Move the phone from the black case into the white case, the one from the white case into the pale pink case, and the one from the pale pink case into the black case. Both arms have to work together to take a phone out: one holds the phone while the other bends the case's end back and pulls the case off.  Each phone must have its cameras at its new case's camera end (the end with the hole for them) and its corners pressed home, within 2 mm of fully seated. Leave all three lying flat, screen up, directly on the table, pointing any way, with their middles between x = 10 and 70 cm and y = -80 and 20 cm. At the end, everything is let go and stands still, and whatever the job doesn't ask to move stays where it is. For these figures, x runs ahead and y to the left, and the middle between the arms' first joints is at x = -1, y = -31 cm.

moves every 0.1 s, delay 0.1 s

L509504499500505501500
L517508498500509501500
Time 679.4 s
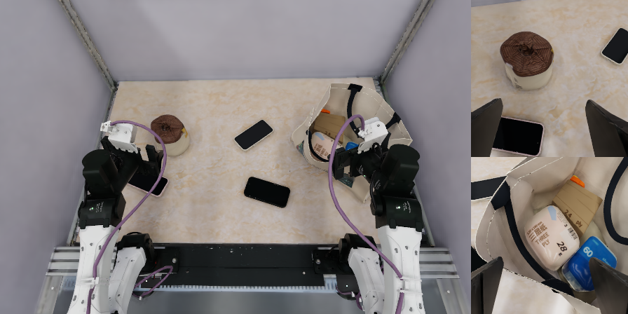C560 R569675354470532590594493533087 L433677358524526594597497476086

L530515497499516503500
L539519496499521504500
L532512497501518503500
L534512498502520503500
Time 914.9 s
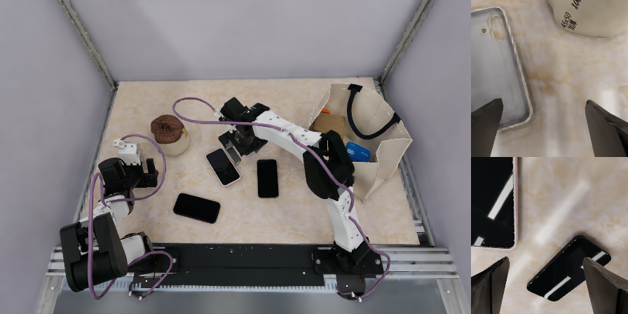C560 R502721375483596522580501560076 L415728365507554584600496495086

R505463504507494506508 L513455508520493505500
R501465505507495505500 L515458505519492504500
R498468505507496505500 L523458501519493503500
R498469504507497505500 L517456506520493502500
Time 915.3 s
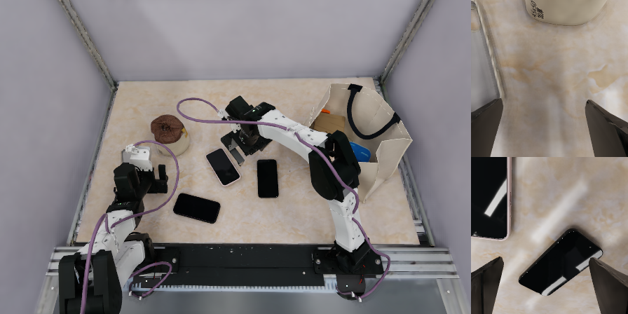C560 R504720375482596522578501562086 L424726359506553585600500493086

R498469504507497505500 L516458507519490500500
R498471504506498504500 L519461506518489499500
R498477504505498503500 L527461503518490498500
R499487503503499502500 L520460507519490497500
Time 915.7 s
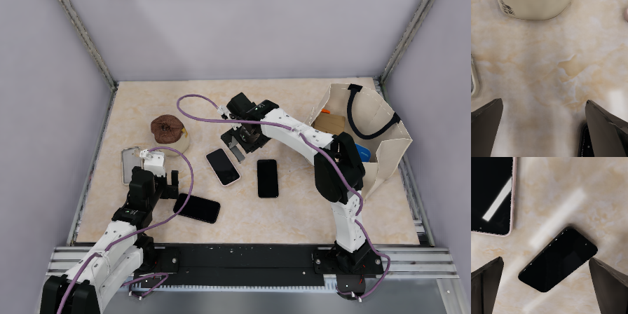C560 R504714376478594526577500564086 L435724355507552585599505489086

R499495502 L518458509520487494500
R499498502 L522458511520486493500
R499498502 L534457509520488491500
R499498502 L529456513520488489500
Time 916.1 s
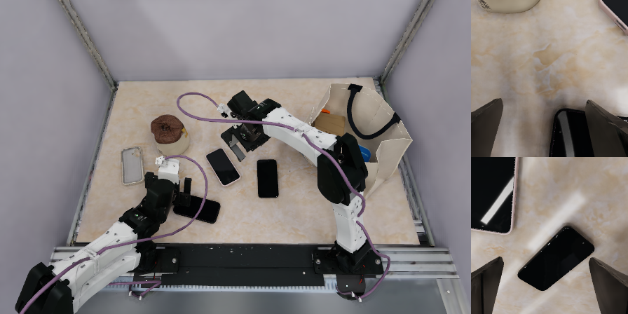C560 R504713376477594527576500565086 L443725349505551586599512487086

R499499501 L531451517522486486500
L538447520523486483500
L550448517523488482500
L545450519521489480500
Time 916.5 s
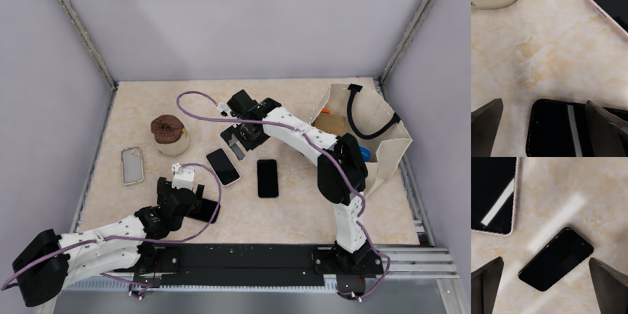C560 R504712376477593527576500565086 L451725346501549587597520488086

L547451520521488477500
L551453520520488475500
L561455518520490475500
L555458517518491476500
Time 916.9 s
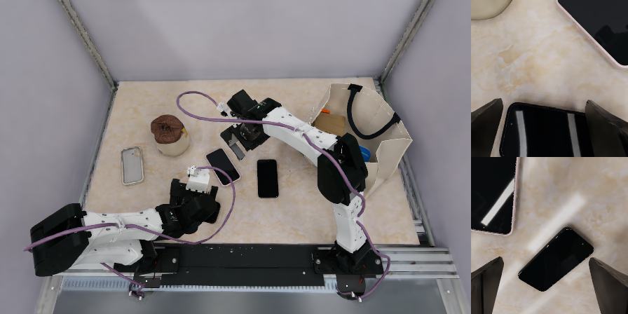C560 R504712376477593527576500565086 L461724346499545589597523490086

L553461517517491476500
L556459518517491474500
L564463517516492476500
L556465515514493476500
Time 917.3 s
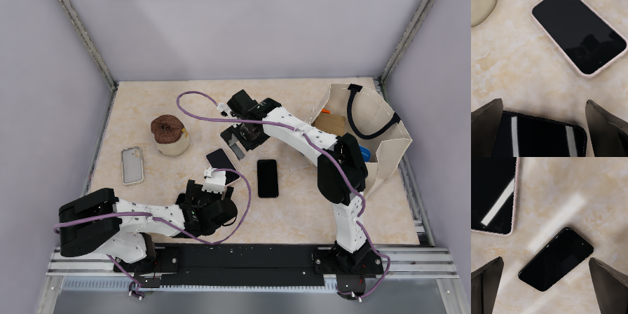C560 R504712376477593527576500565086 L472724346498541591597523492086

L556465515514493476500
L557466515514493477500
L564468514514493479500
L555470513512494480500
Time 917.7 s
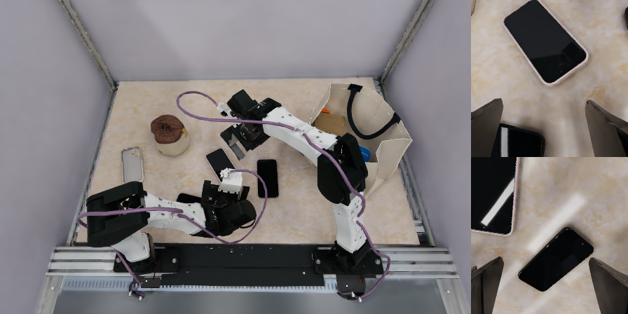C560 R504712376477593527576500565086 L485724347498538592598520493086

L553469512512493480500
L553469513512493480500
L561470513512494480500
L552472511512495481500
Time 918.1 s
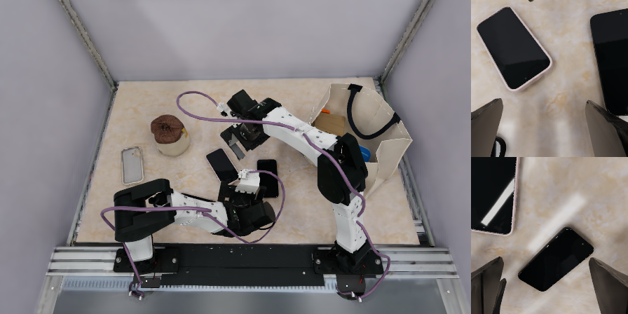C560 R504712376477593527576500565086 L498725348498536593598519495086

L550473510511495481500
L549472511511494481500
L553472511511494481500
L548472510511495481500
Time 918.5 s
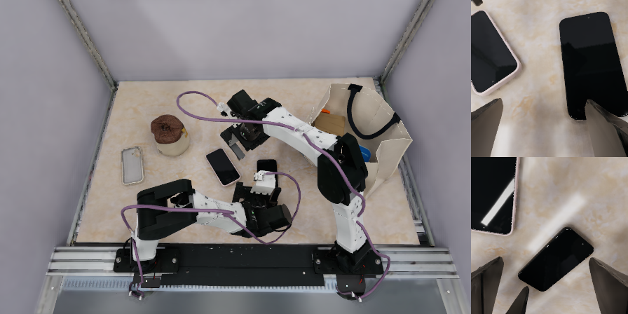C560 R504712376477593527576500565086 L509727348498535594598519495086

L538472509511495482500
L530475510511495482500
L527476510510495482500
L525478510510495481500
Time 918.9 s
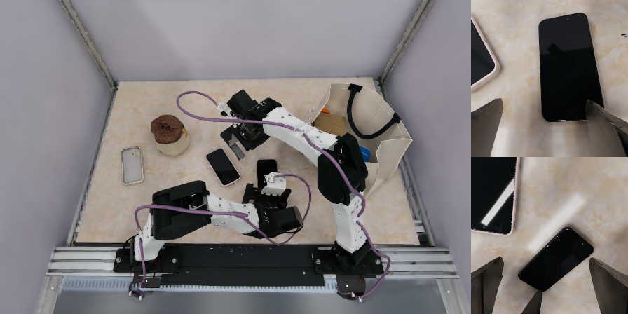C560 R504712376477593527576500565086 L514729348498534594598520495086

L526477510510495480500
L526476510510495479500
L527476510510496479500
L527479509509496480500
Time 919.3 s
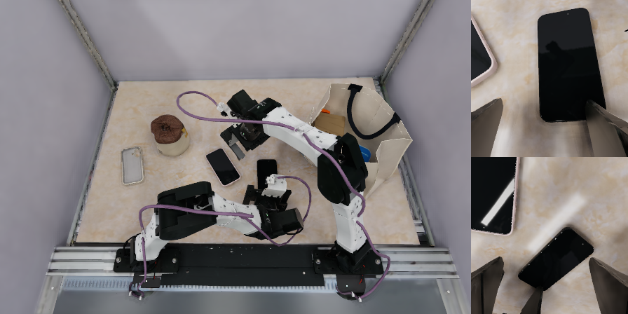C560 R504712376477593527576500565086 L515731349497532595598521497086

L527480509509497480500
L525479508508497481500
L524479508507498482500
L523479507506498483500
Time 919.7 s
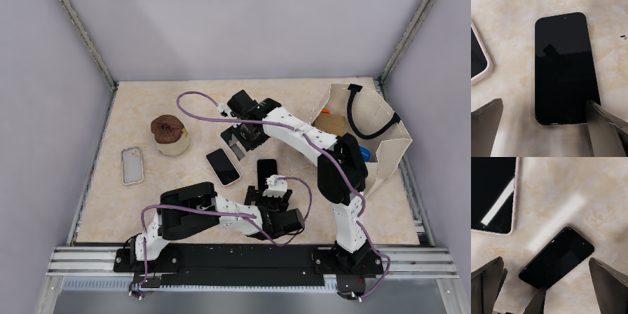C560 R504712376477593527576500565086 L516731349496530595598518498086

L522479507506498483500
L522479507506498483500
L522479507506498484500
L520479506505498485500
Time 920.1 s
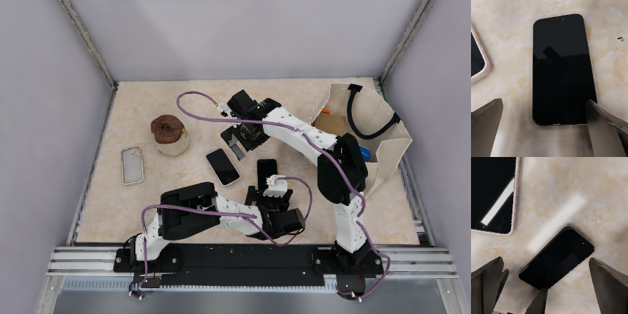C560 R504712376477593527576500565086 L517731349497529596599516498086

L516482505505498487500
L510487504504498490500
L506491503503499492500
L504493502502499495500
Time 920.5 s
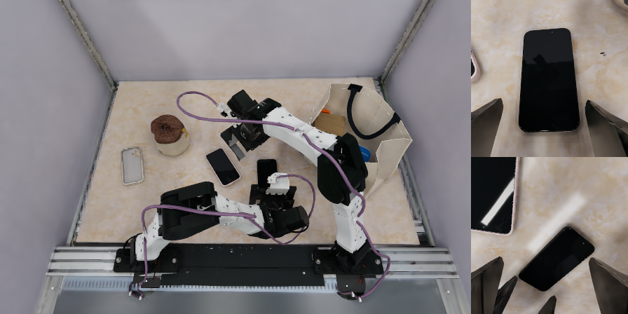C560 R504712376477593527576500565086 L521728351498527596600508500086

L502495501501500496500
L500498500
hold
L498500499
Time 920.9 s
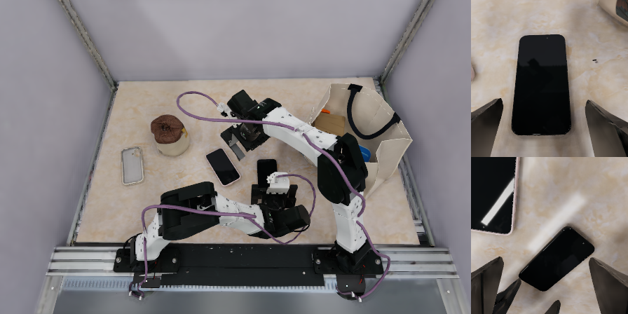C560 R504712376477593527576500565086 L522726351499525597600502500086

L497500499
L497500499
L498500499
hold
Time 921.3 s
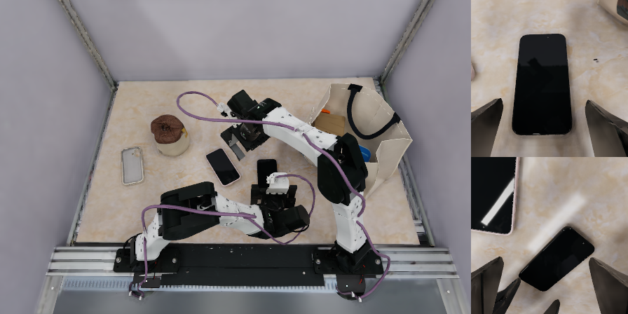C560 R504712376477593527576500565086 L522727351499525597600503500086

hold
hold
hold
hold
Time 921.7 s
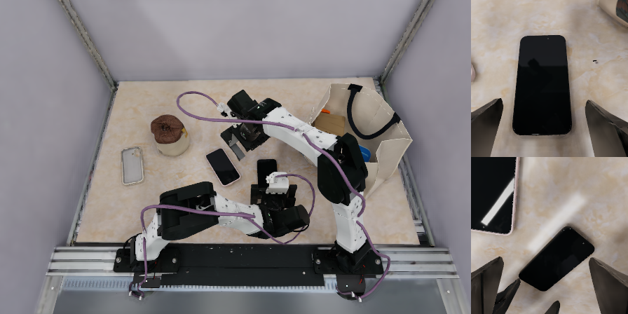C560 R504712376477593527576500565086 L522726351499525597600502500086

L496508499501499500500
L493514499502498499500
L493514499502498499500
L497514500502498498500
L501514500502498497500
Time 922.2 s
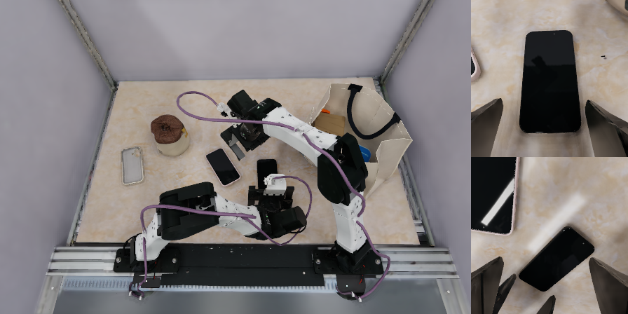C560 R504712376477593527576500565086 L519728351499525597600504501086

L501514500502498497500
L500518500502498498500
L499520500
L500519500
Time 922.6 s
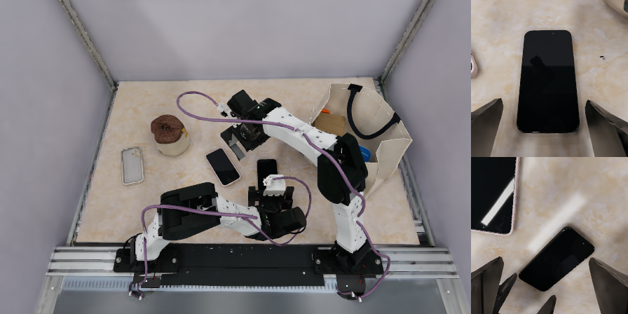C560 R504712376477593527576500565086 L520729351499524597600502501086

L500519500
L500519501
L500519501
L499517500
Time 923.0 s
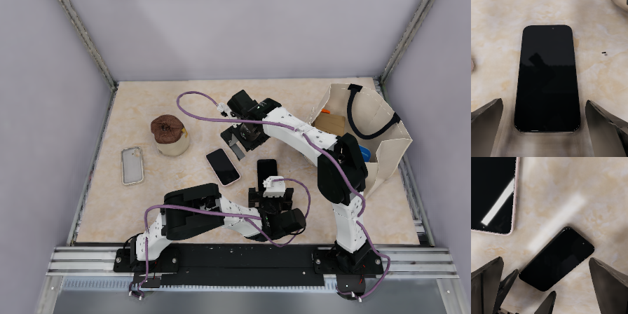C560 R504712376477593527576500565086 L520731351499524597600501501086

L499514500
L499512500
L499511500
L499511500
L499511500
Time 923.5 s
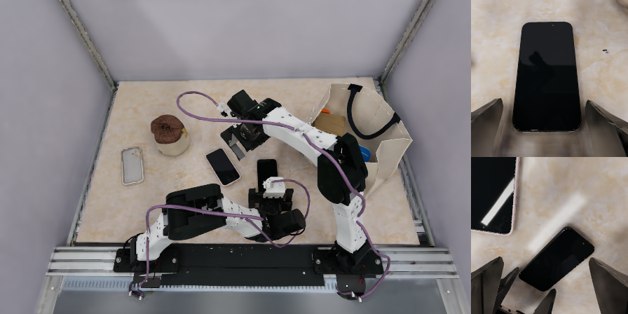C560 R504712376477593527576500565086 L520733351499524597600501501086

L499510500
L500506500
hold
hold
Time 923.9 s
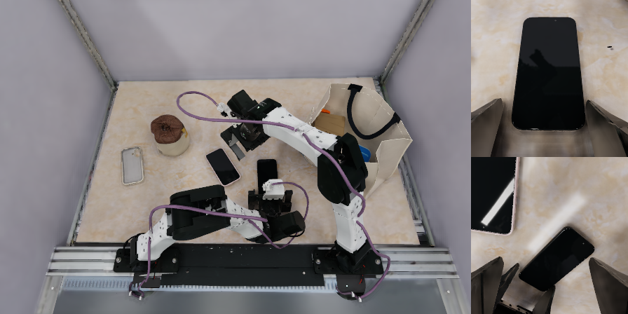C560 R504712376477593527576500565086 L520735351497522597600501503086

hold
hold
R509493507500503500500 L500501500499501501474
R518486513500506500500 L500501500499501501474
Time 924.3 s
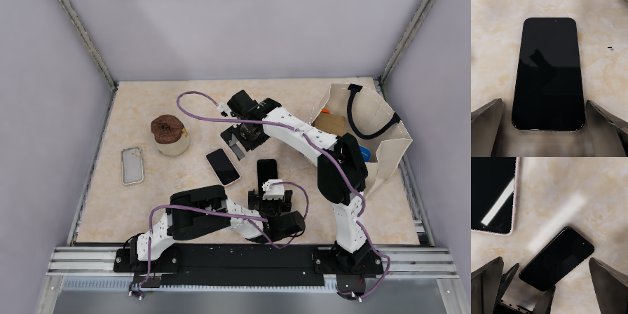C560 R504712376477593527576500565086 L520735351497522597600501503083

R527478519500509500500 L500501500499501500481
R532470523500510500500 L500501500499501501489
R530466522500509500500 L500501500499501500489
R529467518500508500500 L500489500499501500489
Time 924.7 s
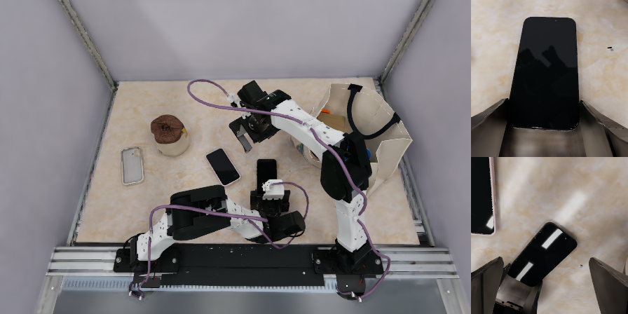C560 R511708383478593529582501558086 L520735351497522597600501503072

R528472514498508499500 L500476500
R520484506497505498500 L496463499
R512491501497502498500 L492449498
R504501496496500497500 L492448499
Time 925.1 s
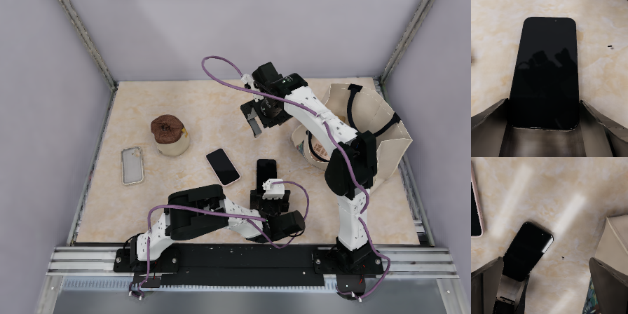C560 R519699389480592534587501550086 L519733350498524597600503502072

R501503494496499498500 L483448498501499498490
R499502496497499498500 L473455496500499499490
R498502497 L463459494
R498502498 L472465496
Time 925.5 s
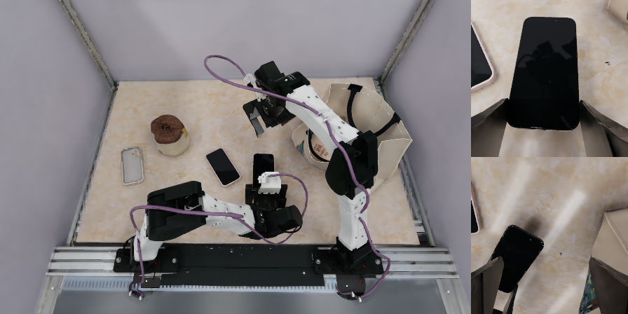C560 R521699389481593532587501550086 L514722349499525597600503501072

R498501498 L473464496500498498490
R498500498 L471465495500498497490
R498499499 L462464493499499498490
L467467494
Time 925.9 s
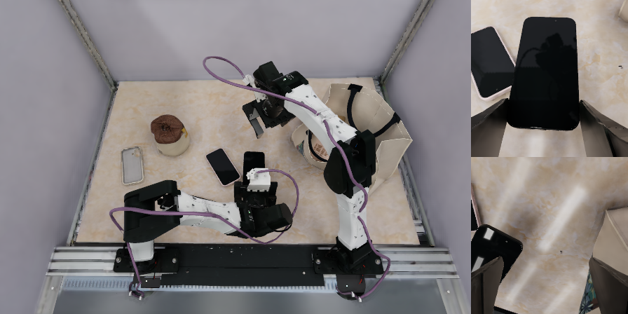C560 R520699388482594530587501550086 L506714347498527596600504501072

L469465495500499497490
L468466495
L461467493499498500490
L467471495
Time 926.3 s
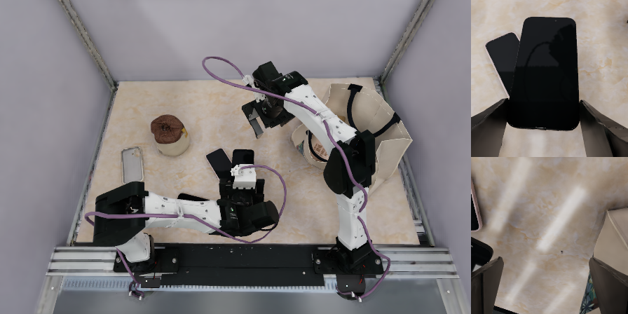C560 R520699388482594530587501550086 L497706345499529596600503500072

L466470494499498499490
L464472494
L458470492499499500490
L465473494
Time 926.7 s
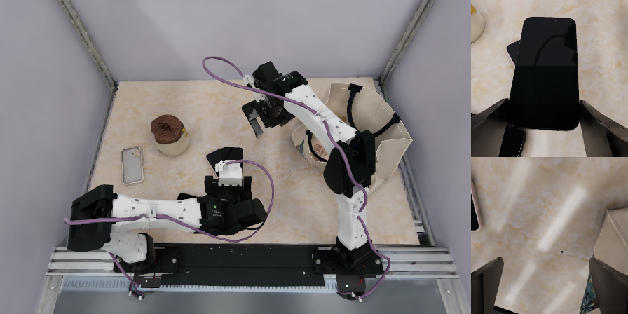C560 R520699388482594530587501550086 L488698343499531595600502500072

L464473495500498500490
L462475494499499501490
L457474493498499502490
L464475495
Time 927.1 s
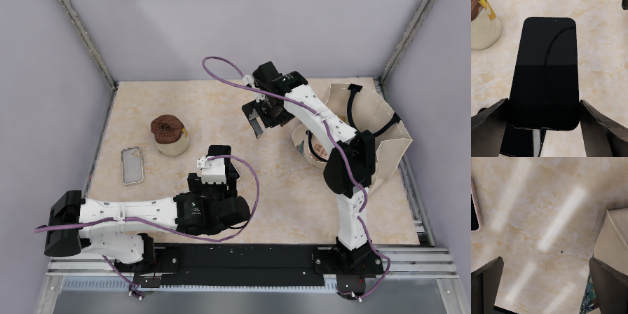C560 R520699388482594530587501550086 L479691341500532595600502500072

L461478496
L459481497499498502490
L453480498498498501490
L459483499
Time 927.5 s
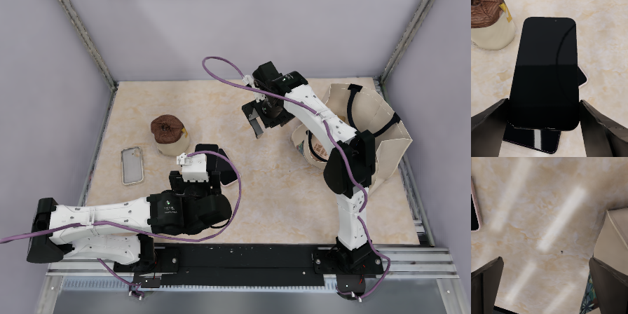C560 R520699388482594530587501550086 L469685339500534594600500500072

L457489500499499503490
L456496501498500505490
L450500503497500506490
L460497502498501504490
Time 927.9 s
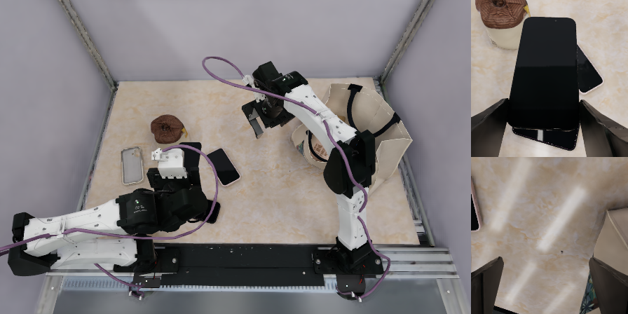C560 R520699388482594530587501550086 L456683340499537593600498502072

L464500504498502504490
L468506506498504504490
L463512508497503503490
L474505506499505501490
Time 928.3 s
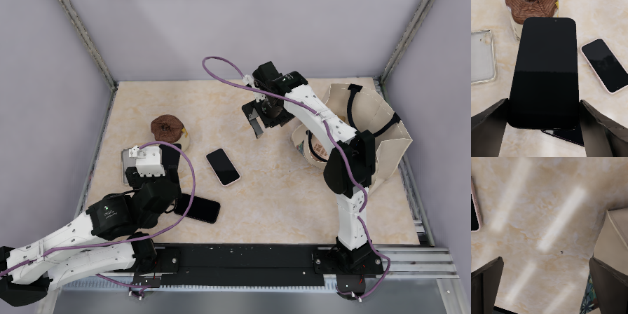C560 R520699388482594530587501550086 L441685341494541591600501506072

L482504509501508499490
L487508512501510499490
L480513515501510498490
L489503514504511498490
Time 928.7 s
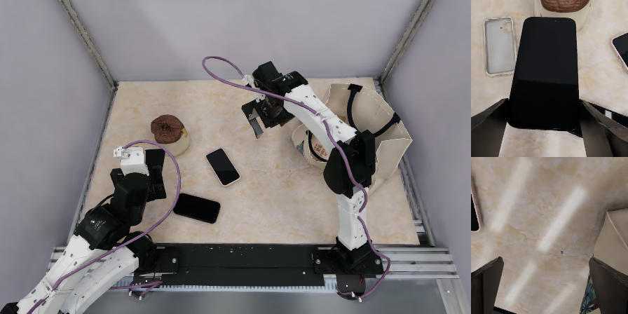C560 R520699388482594530587501550086 L428693341488547588599503512072

L495499517506515498490
L498498521508518498490
L488501523509515498490
L490496521510513500490
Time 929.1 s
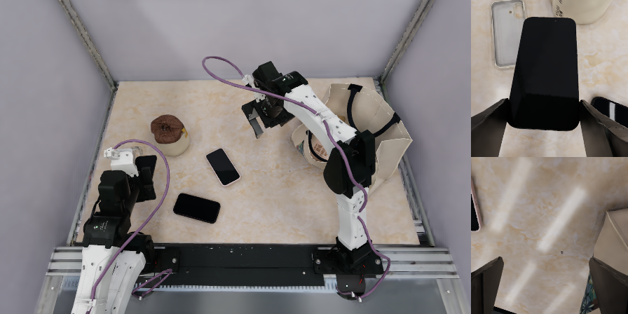C560 R520699388482594530587501550086 L419701342488553584599501513072

L494495524510516501490
L492495527511517502490
L480499528511514502490
L482495525511511504490
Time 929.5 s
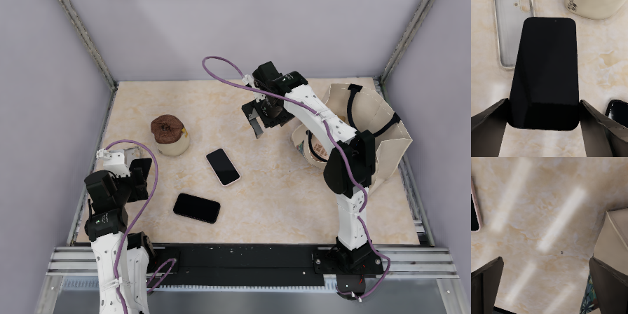C560 R520699388482594530587501550086 L412708345492556582599498511072

L483493526512512505490
L484489527514513506490
L479491526513511506490
L478492524512509506490
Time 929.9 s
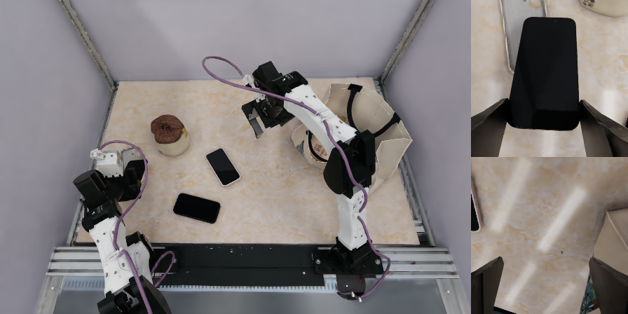C560 R520699388482594530587501550086 L405715348495558582600496509072

L486488522512509507490
L490486520513509507490
L493485518513508507490
L494487516512507506490
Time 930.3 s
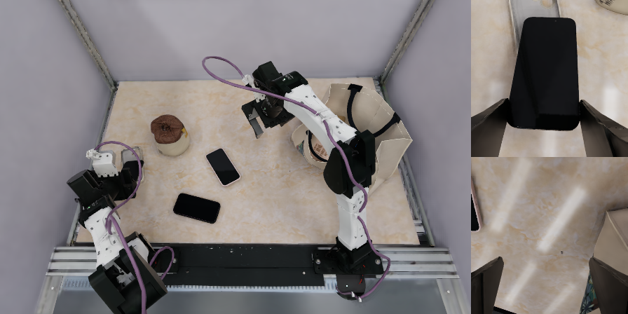C560 R520699388482594530587501550086 L400719350497558581600496507072

L495489515510507505490
L496488514510506505490
L495488514510506505490
L495489513510506505490
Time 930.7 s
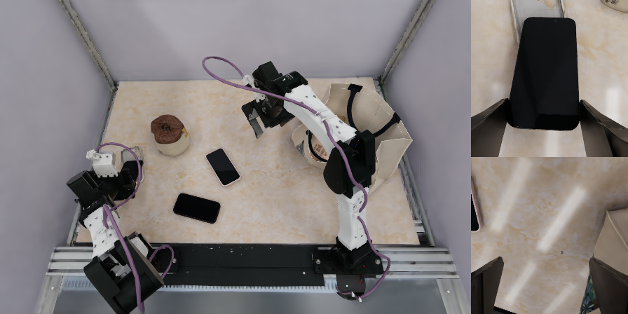C560 R520699388482594530587501550086 L399721351497558582600497506072

L496488513510506504490
L497485512510506504490
L499484511509505504490
L499484510509505504490
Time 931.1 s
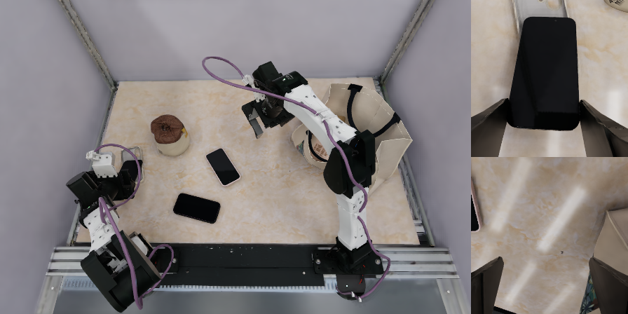C560 R520699388482594530587501550086 L398723352497557582600497505072

L500484510509505504490
L500484510509505504490
L500484509508505503490
L500487507506504503490
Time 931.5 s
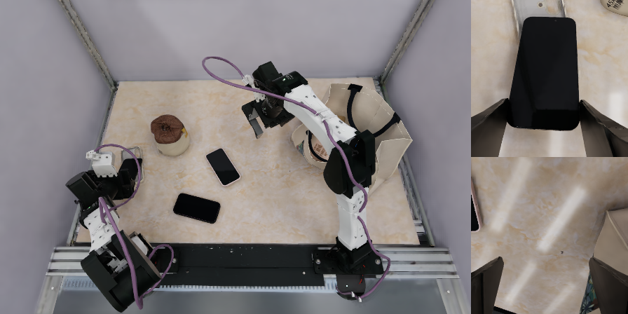C560 R520699388482594530587501550086 L398722353498554584600498503072

L500491505504502502490
L500494503
L500497502
hold
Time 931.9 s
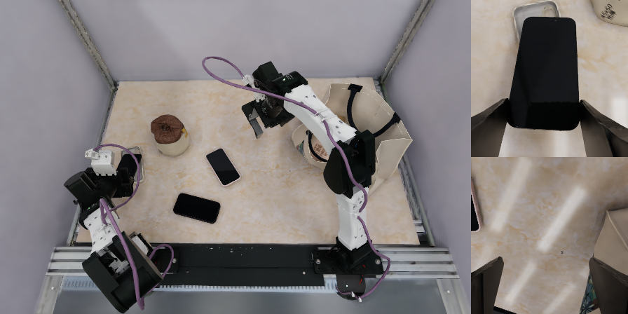C560 R520699388482594530587501550086 L398719354499550587600500501072

hold
hold
R495503490500497500500 L500501504499496500490
R490506480500495500500 L500502507499493500490
R485509468500491500500 L500503510499490500490
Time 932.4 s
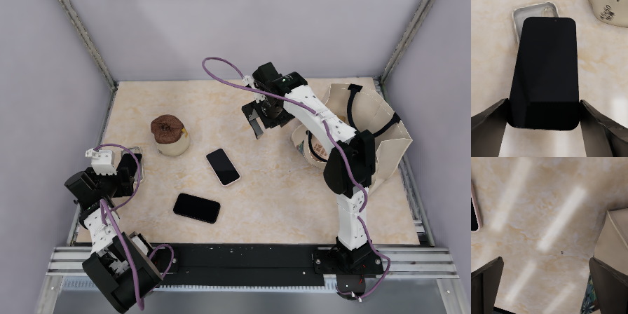C560 R520702387482594529586501551086 L398719355499549587600501500072

R479502462503489502500 L496505509499487499490
R478495467505489504500 L493507507499485499490
R478494469506489505500 L492510505499484499490
R478497471506489504500 L492510505498484499490
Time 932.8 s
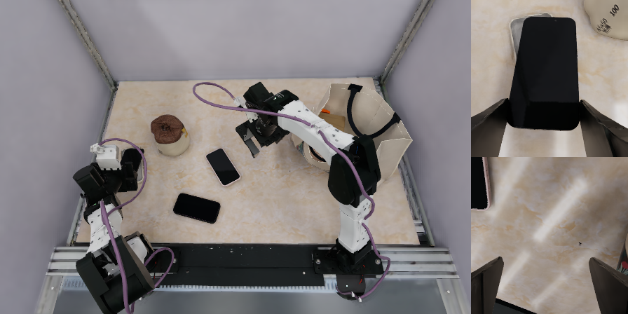C560 R516707374482595524581501559086 L400718359495549587600501504072

R479502468504489503500 L492508505499484499490
R477504465503488503500 L491507506499484500490
R477503466504488503500 L490506505500484500490
R480502469504489504500 L491506505500485500490
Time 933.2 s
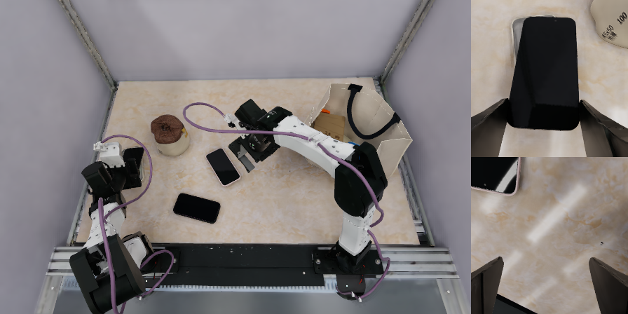C560 R510710362478595522573501568086 L401720362489550586599501512072

R482499474504491504500 L490507502500487500490
R485498480504493504500 L490506499500489500490
R486497485503494503500 L490506497500491501490
R490496490503496503500 L491505497500492501490
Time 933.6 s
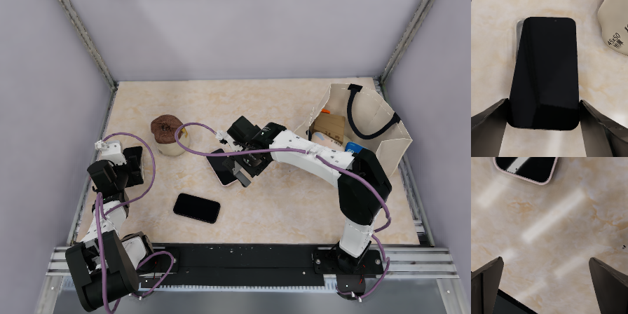C560 R506713353475595521566501575086 L400721363483550585598501519072

R493494496502498503500 L493507498500493501490
R497493499502500502500 L494508498499494500490
R498492501502500502500 L494511498499495500490
R498492501502500502500 L494512497499495500490
